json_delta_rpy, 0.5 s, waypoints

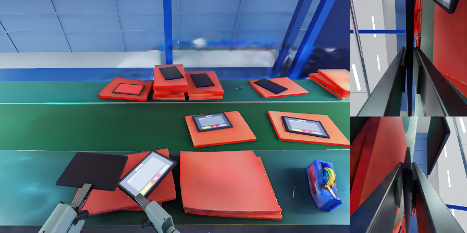R 421 147 117, 69 71 -15, 9 12 99, 10. L 435 344 177, 99 -17 -1, -1 0 -100, 9. Base. Camera 117 0 807, 77 0 -64, 0 -100 -1

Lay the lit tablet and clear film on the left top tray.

{"right": {"position": {"x": 6.3, "y": 45.5, "z": -11.1}, "rotation": {"roll": -1.2, "pitch": 1.0, "yaw": 2.2}, "grip": 0.00}, "left": {"position": {"x": -0.2, "y": 0.2, "z": -0.1}, "rotation": {"roll": -0.1, "pitch": 0.1, "yaw": 0.0}, "grip": 0.00}}
